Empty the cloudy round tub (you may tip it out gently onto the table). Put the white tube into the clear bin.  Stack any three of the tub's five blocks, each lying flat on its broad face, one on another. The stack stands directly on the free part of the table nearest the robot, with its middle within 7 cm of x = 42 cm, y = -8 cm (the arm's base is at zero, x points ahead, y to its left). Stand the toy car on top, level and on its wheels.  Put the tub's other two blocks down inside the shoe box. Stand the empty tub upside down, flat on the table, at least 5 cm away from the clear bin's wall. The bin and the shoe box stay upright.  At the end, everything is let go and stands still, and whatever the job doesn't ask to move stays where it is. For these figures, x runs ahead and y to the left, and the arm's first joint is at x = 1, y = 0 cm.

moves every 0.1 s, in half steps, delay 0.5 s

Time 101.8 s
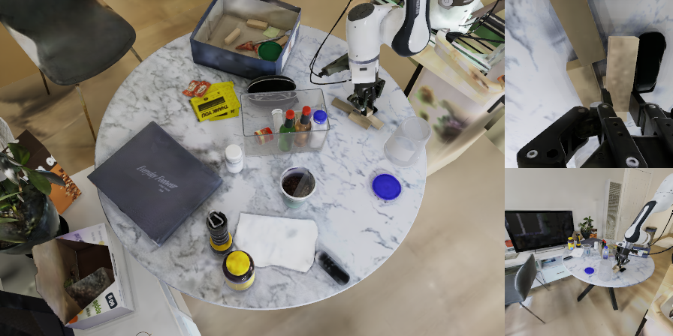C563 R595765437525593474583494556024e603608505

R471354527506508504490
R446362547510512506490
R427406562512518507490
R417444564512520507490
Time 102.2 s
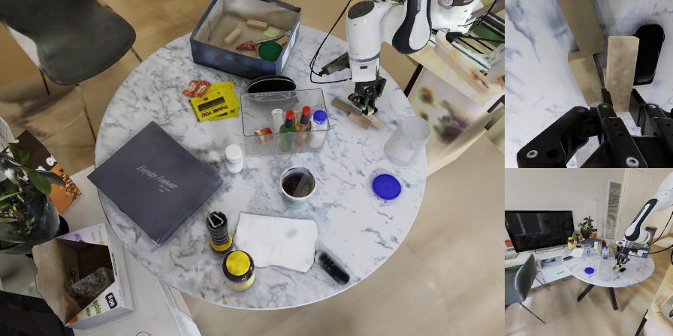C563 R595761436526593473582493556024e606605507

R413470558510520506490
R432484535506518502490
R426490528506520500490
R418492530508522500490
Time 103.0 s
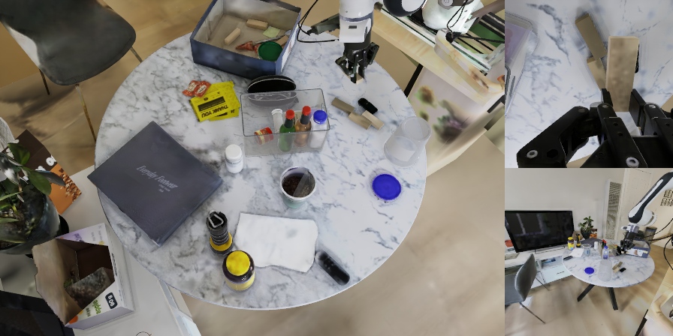C563 R580735447520595476589493546024e628588512

R409502525506524500490
R421504518504520498490
R419506520506520498490
R415508520506522498490
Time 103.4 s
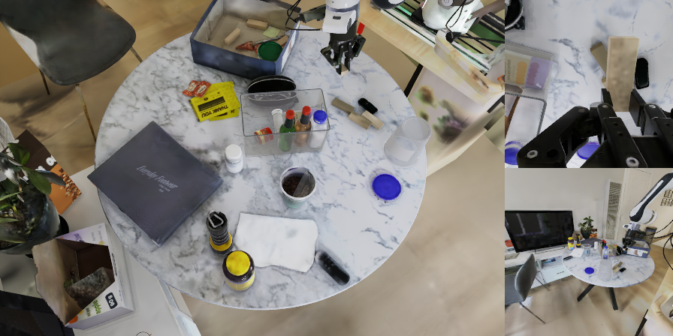C563 R569734454516596478592493538024e627588513

R405508523508524500490
R419510516506520500490
R417510520506520500490
R415512524506522500490
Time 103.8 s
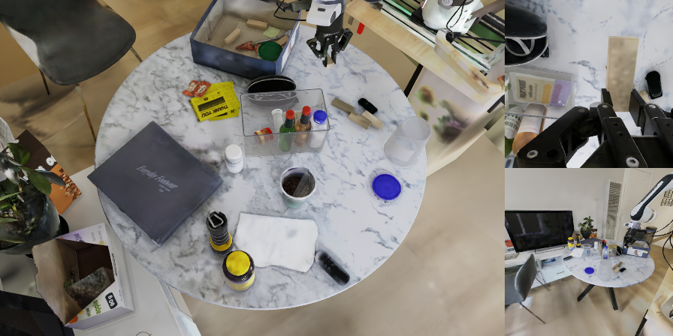C563 R559732460513597480595493529024e625590515

R404510529508524500490
R419512522506520498490
R415514522506522498490
R411516524506522500490
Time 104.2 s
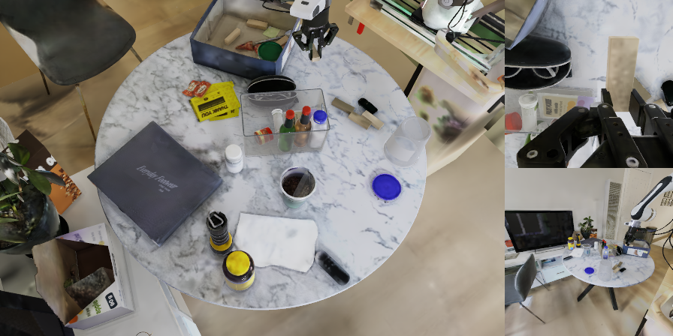C563 R548731465511598482598493520024e621591517

R400516531508524500490
R417518524508520500490
R413518526508520500490
R410518527508522500490
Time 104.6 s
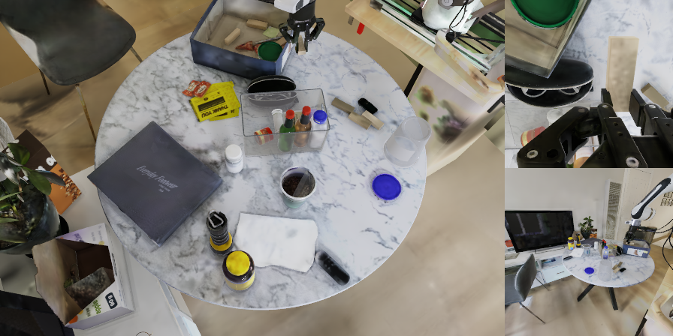C563 R538730471509598484599493511024e618594518

R400518531510524501490
R415520526508520500490
R410522527508522500490
R408524529510522501490
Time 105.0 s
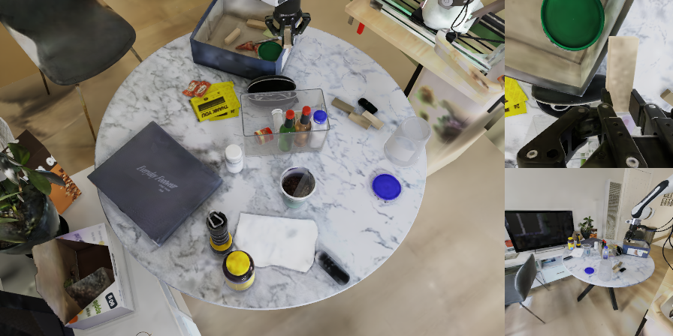C563 R527729476506599486600494502024e614597519

R400522535510524501490
R412524528510520501490
R408524529510520501490
R406526531510522501490
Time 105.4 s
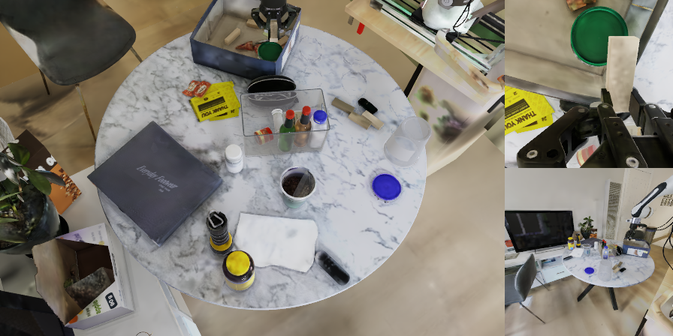C563 R517728482505599489600495493024e609600520

R396526537512524503490
R410528529510520503490
R410542529510520501490
R410556531512522501490
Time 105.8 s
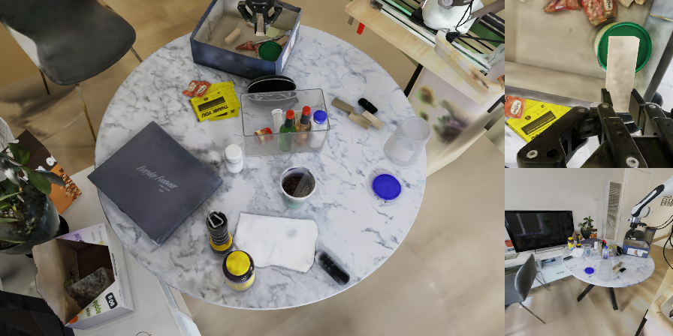C563 R506727487503600491599495484024e605604521

R402566535512524501490
R419562526510518503490
R435582515508514502490
R454602508508510500490
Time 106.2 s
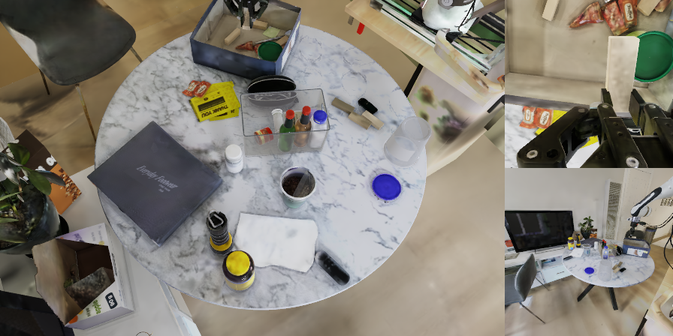C563 R496726493502600494597497476024e600610521

R462618504508508500490
R468604500508508502490
R468608498508506504490
R468612498508506506490
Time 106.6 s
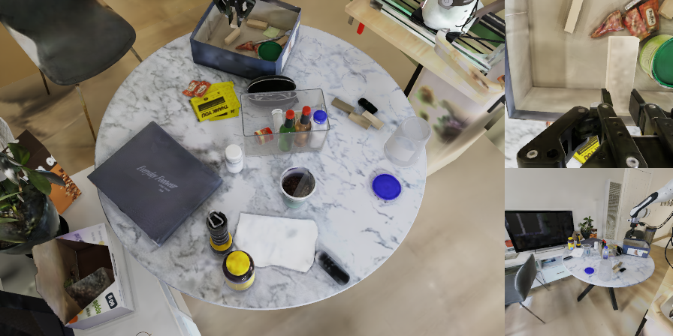C563 R486730498501600496595498468024e594618521

R468614498508504506490
R470606498506504508490
R470598498506504508490
R472588499506504508490
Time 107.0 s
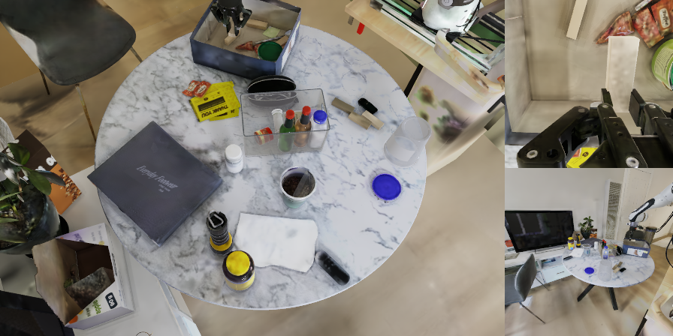C563 R485741499504600497594495466024e590626520

R472578499508504508490
R472570497508504508490
R474564497508504508490
R474556497508504508490
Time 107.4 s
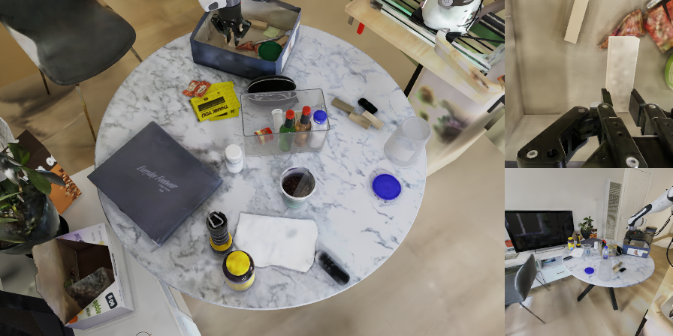C563 R484753499504600497594495465024e587633520

R476554499508502508490
R476552499508502508490
R478554499506502508490
R478554499506504506490
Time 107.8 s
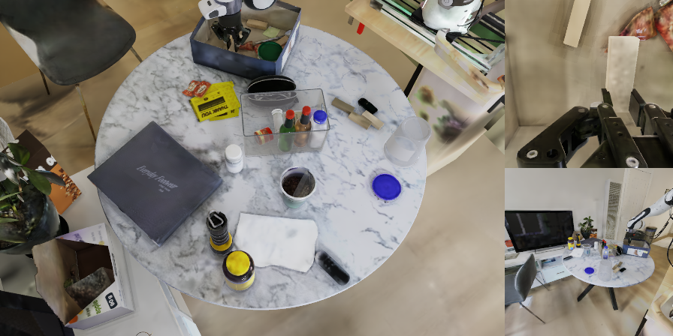C563 R484760499504600497594495465024e585638520

R478550499506504506490
R478544499508502506490
R480540499508502506490
R482536497508502506490
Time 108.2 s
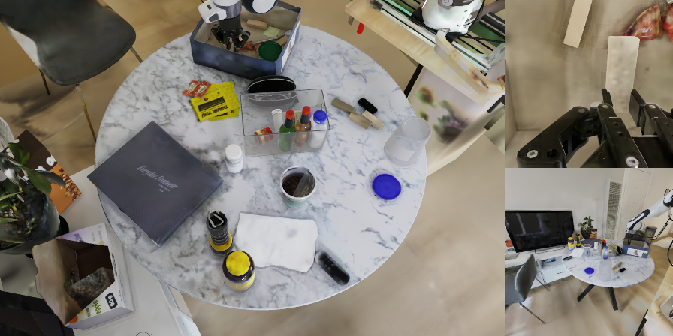C563 R484763499504600497594495465024e584640519

R482536499508502506490
R484534499508502506490
R484532499506502506490
R488524497504502506490
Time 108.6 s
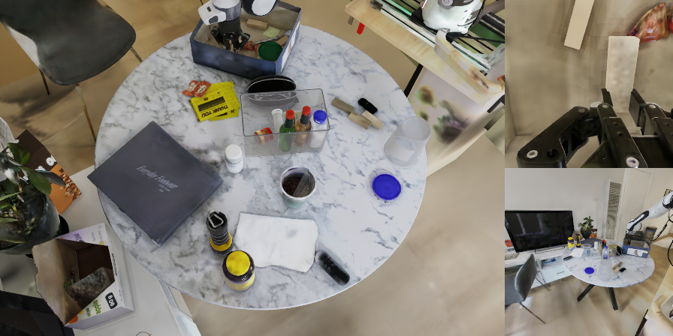C563 R483765499504600497593495465024e584642519

R492512500
R498506502
R502506502
R504506502
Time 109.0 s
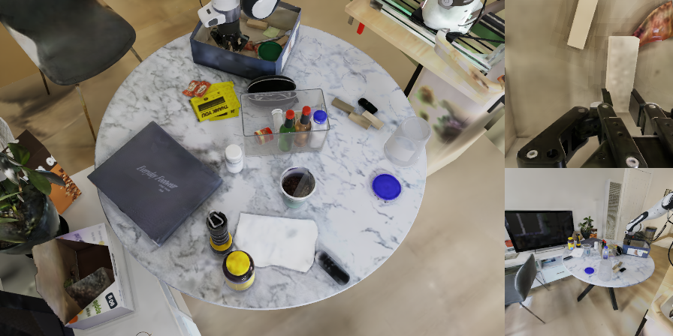C563 R482767499503600499594497465024e584644518

R504506502
R504506502498500498515
R504506502498500498515
R504506502498500498515
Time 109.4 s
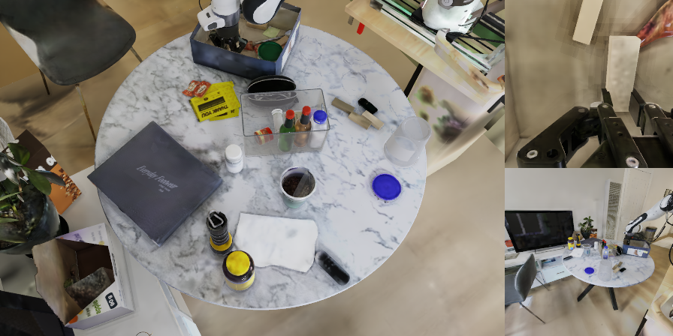C563 R481768498500600501593500464024e583645517

R502502502498500500508
R498492500
R498488500
R500488500
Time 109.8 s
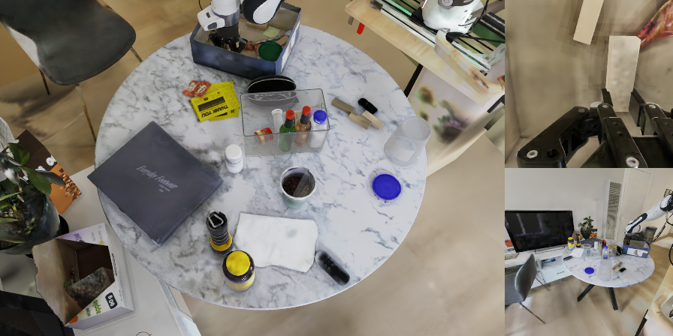C563 R480769499500600501593500464027e583646517

R502490498
R504492498
R504492496
R506492496
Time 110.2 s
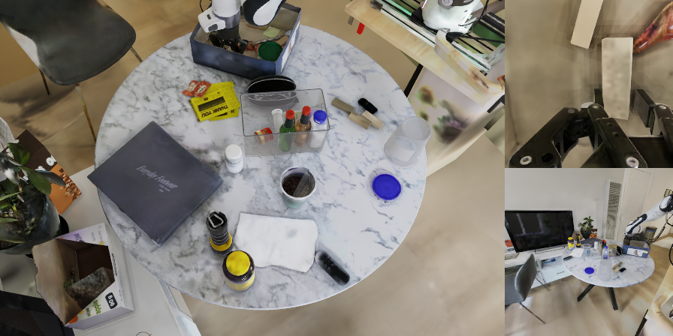C563 R481770499500600500593500464039e583647517

R506464496
R506438498
R510398501
R516368503
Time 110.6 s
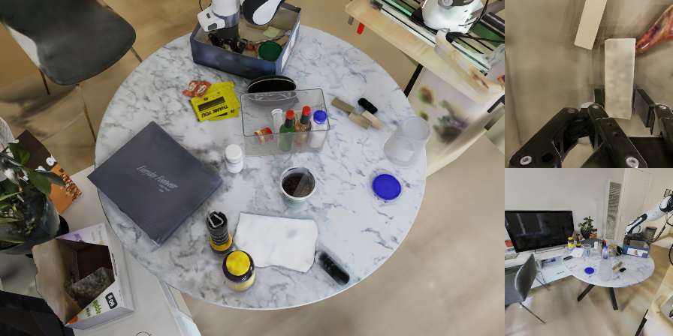C563 R480770499500600500593500463039e583646518

R534352496500494492500
R553348489500490492500
R579386476500480492514
R602428465500472492514
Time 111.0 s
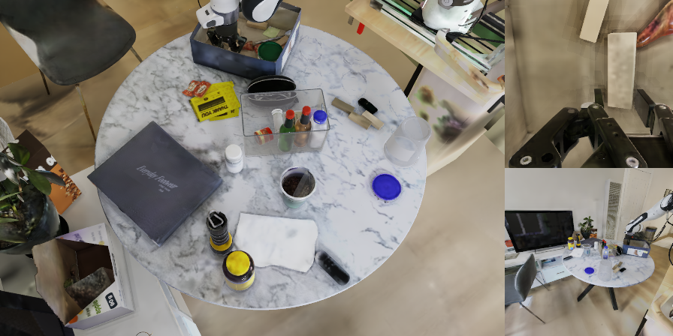C563 R478765499498600500593502463039e584644518

R616462462501468490511
R620486460500466492500
R616494462500464496500
R612498464500464498500
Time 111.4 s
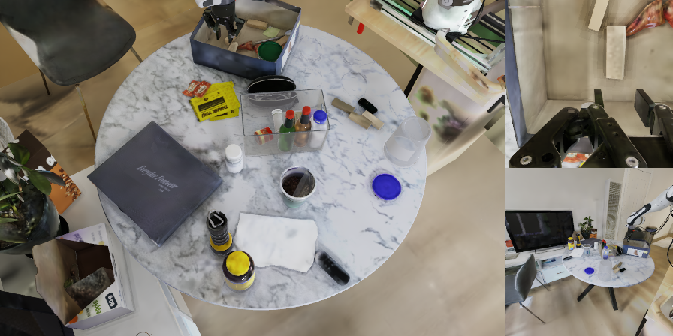C563 R478744497497600500594503466040e588631518

R583498480502474500500
R581496482502472500500
R581494480502470502500
R590496473502466502500
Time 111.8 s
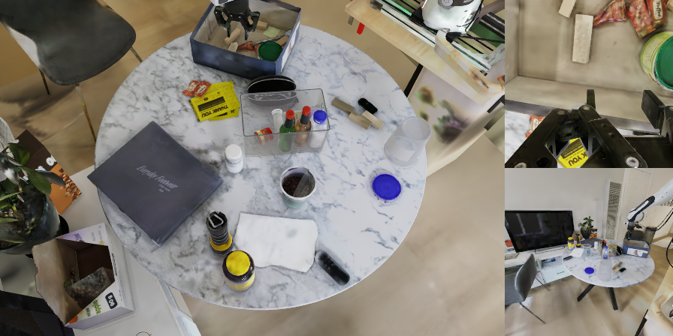C563 R491737490500600500598500480053e594618518

R598494469502464502500
R600494467502462502500
R600492467502462502500
R573492484502472502500
